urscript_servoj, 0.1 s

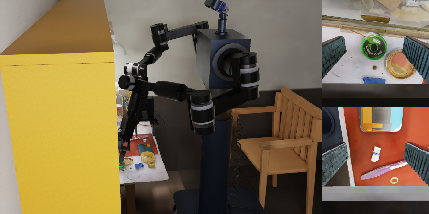R joints -13 90 -64 78 84 -28, 368 -41 48, 0 0 -100, 100 5 0, 76. L joints 8 58 -85 112 -78 115, 503 222 67, 29 5 -96, 17 -99 -1, 78. Camera 479 1775 866, -10 -93 -34, -99 11 0
servoj([-0.2267, 1.5715, -1.1131, 1.3686, 1.4729, -0.4951]) # right
rq_move(24) # right
servoj([0.1413, 1.0153, -1.4757, 1.9572, -1.3559, 2.0060]) # left
rq_move(20) # left

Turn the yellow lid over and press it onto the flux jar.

rq_move(17) # right
servoj([0.1429, 1.0565, -1.4442, 1.9440, -1.3732, 1.9657]) # left
rq_move(15) # left
